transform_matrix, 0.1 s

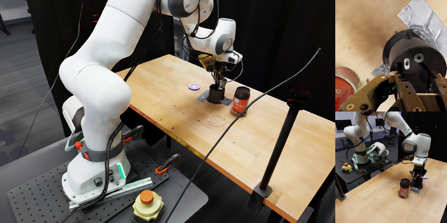R 663 105 60, 1 -1 -100, 50 87 0, 29. Camera -192 -560 674, 50 64 -58, 78 -62 0
matrix: -0.868 0.496 0.009 0.663 0.496 0.868 -0.008 0.105 -0.012 -0.002 -1.000 0.060; gripper: 0.029

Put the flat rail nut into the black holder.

matrix: -0.869 0.495 0.002 0.660 0.495 0.869 0.001 0.107 -0.001 0.002 -1.000 0.104; gripper: 0.028
